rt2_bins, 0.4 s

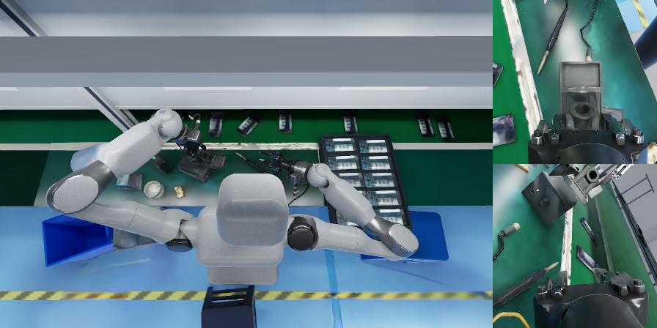R 361 -97 136, 46 78 -42, 61 7 79, 40. L 348 173 182, -5 -26 -96, -96 28 -3, 49. Camera -36 -21 1188, 32 0 -95, -1 -100 0

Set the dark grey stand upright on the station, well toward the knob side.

0 127 129 124 135 140 121 139 129 141 121 136 127 119 236
